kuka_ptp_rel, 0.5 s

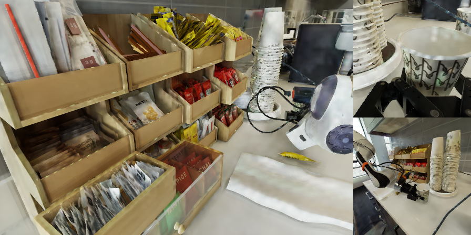R joints -134 -39 116 -137 -113 144 -4, 486 -335 49, 33 -91 -26, -94 -35 1, 71. Camera 410 501 375, 56 -71 -42, -79 -61 -2

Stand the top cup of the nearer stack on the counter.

PTP_REL {A1 0.76, A2 -0.62, A3 -0.72, A4 -0.02, A5 0.13, A6 0.68, A7 0.25}
GRIP(71.5)
